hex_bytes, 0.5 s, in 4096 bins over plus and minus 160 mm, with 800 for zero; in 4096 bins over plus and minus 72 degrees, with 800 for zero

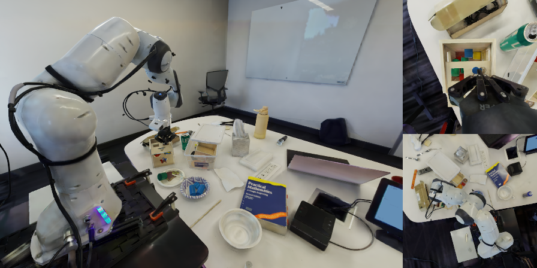R -236 507 892, -8 97 23, 96 1 29, 0. Camera 631, -1 44 90, 100 2 0

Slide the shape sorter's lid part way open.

7FF7FA7F9800800800FFE
